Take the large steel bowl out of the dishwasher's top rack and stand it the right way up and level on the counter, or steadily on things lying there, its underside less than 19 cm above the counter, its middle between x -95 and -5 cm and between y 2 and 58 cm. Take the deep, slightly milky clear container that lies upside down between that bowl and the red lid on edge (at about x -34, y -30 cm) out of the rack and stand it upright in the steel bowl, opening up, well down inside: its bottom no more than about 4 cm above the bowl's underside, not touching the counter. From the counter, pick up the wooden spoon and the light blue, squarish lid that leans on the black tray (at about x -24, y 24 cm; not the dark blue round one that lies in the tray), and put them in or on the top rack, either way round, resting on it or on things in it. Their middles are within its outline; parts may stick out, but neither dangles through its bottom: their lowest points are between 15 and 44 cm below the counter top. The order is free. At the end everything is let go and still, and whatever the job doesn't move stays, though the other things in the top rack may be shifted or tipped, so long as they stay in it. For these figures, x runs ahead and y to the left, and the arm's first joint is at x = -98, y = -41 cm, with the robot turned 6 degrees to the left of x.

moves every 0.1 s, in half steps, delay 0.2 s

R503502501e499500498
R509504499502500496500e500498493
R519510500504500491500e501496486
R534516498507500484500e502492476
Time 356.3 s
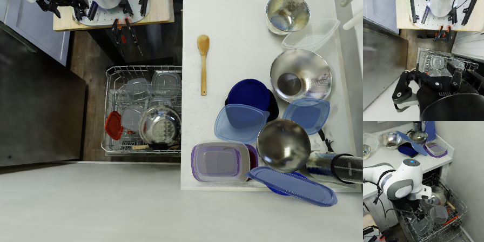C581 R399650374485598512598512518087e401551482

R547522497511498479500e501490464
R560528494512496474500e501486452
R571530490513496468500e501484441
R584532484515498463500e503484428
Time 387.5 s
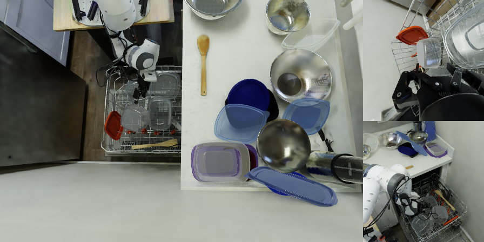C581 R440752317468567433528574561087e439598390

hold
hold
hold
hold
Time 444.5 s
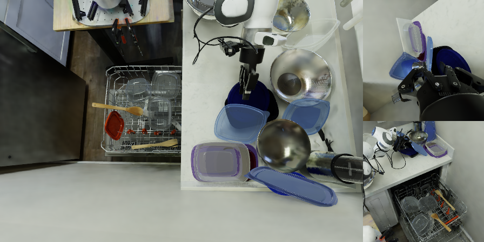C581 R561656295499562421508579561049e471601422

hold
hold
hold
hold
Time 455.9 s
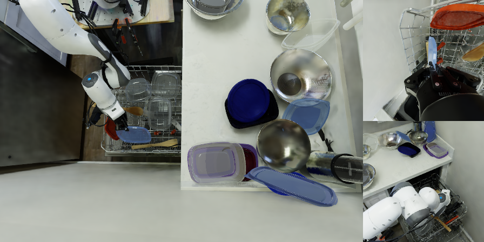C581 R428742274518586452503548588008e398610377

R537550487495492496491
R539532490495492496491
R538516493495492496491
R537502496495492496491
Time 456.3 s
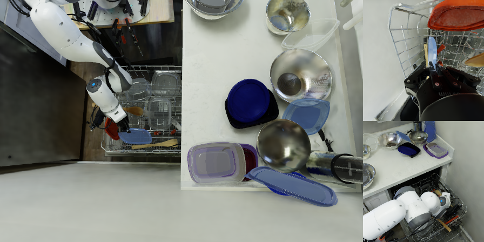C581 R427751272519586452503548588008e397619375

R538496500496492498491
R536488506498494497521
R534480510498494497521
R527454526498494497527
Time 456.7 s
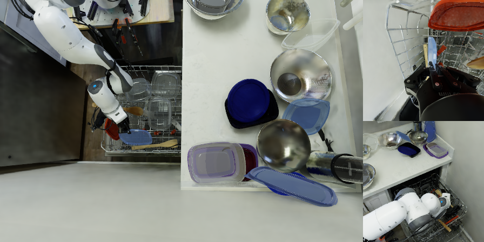C581 R427753271519586452503549587008e397622375

R522428543498494497518
R512390570498494497509
R504362596501494497500
R508382594503494498540
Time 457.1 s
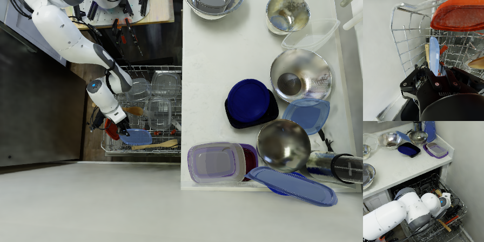C581 R427750271519584450503551586035e397619376

R505374607506494499540
R505366619505494497540
R515394606505494497539
R520424591507494496531
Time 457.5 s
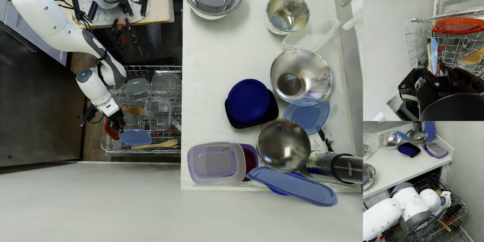C581 R423735276519584448503552585052e394604379

R528454572505494497522
R535476558505496497512
R536484548504496495500
R537484541504496495500e499472514
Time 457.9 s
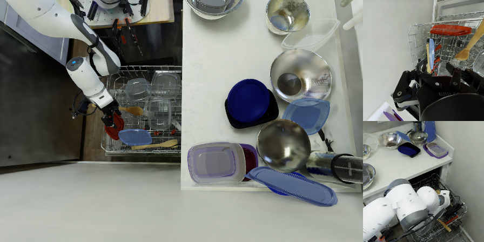C581 R420726283519584449502551586085e391593384

R531484535
R518488529
R506496522
R498502513
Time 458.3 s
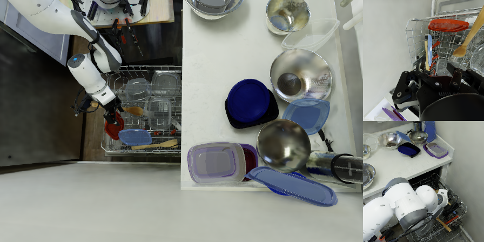C581 R425724286521584450501551586087e392591385

R496504505
R498504497
R500504493
R503502493
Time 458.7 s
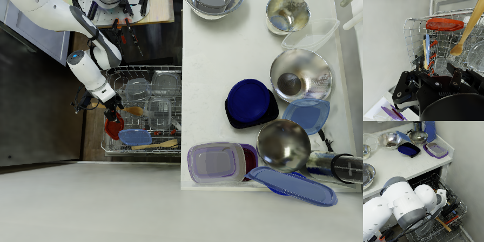C581 R425723289521585452501549587087e392589386

R503504493
R503504493
R500504493
R500504493
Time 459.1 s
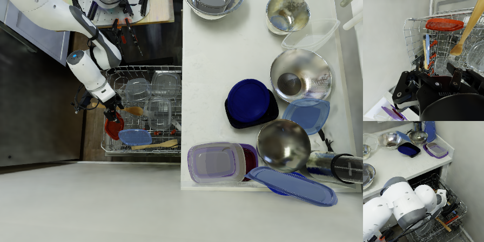C581 R425723289522585451502549587087e391589386

R500504493
R500504493
R500504493
R501504495
R501504497
R501504497
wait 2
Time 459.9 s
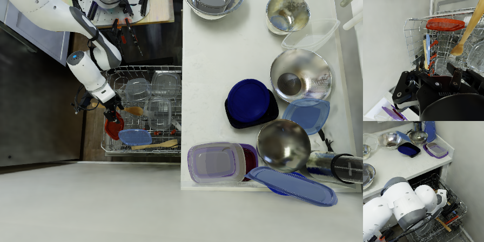C581 R425723288522585451502550587087e391589386

hold
hold
hold
hold
hold
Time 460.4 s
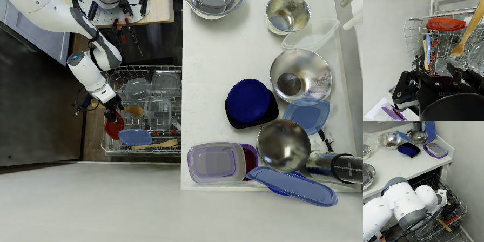C581 R425724288522585451502550587087e391590385

hold
hold
hold
hold
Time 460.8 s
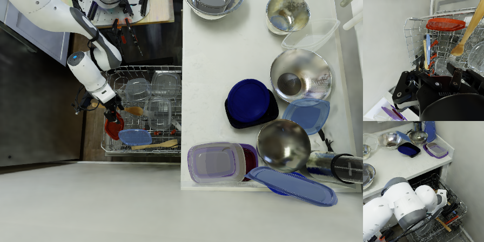C581 R425724288522585451501550587087e391590385

hold
hold
hold
hold
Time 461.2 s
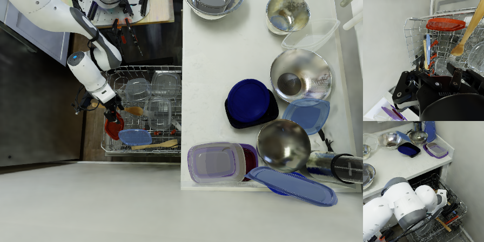C581 R425724288522585451501550587087e391590385

done
